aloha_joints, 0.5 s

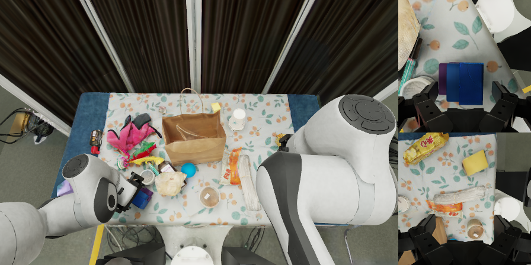R joints 1 -40 -1 -152 0 113 45, 337 -249 322, 0 1 -100, -100 1 0, 85. L joints -22 -9 20 -172 -20 157 89, 279 217 70, -10 -18 -98, -89 47 0, 78. Camera 189 -44 900, 40 4 -92, 5 -100 -2
[-0.382, -0.165, 0.352, -3.010, -0.343, 2.740, 1.552, 0.92, 0.010, -0.695, -0.010, -2.658, 0.004, 1.969, 0.794, 1.00]

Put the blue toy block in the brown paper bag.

[-0.395, -0.159, 0.366, -3.006, -0.372, 2.742, 1.579, 0.39, 0.010, -0.695, -0.010, -2.658, 0.004, 1.969, 0.794, 1.00]
